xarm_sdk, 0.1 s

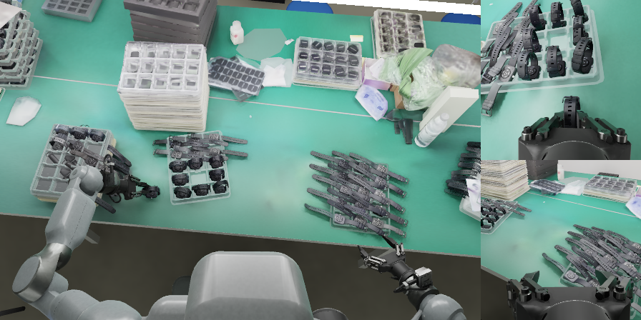R 293 -452 223, 75 31 -59, 38 -93 0, 89. L 533 316 46, 23 -55 -80, -97 -14 -18, 20. Camera 9 -21 1414, 43 -1 -90, 0 -100 1
right.set_servo_cartesian([292.8, -451.8, 222.9, -179.5, -53.9, 21.9])
right.set_gripper_position(850)
left.set_servo_cartesian([533.0, 316.0, 46.0, -167.3, -34.5, -88.9])
left.set_gripper_position(192)

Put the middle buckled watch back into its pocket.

left.set_servo_cartesian([533.0, 316.1, 46.0, -167.2, -34.5, -88.9])
left.set_gripper_position(0)
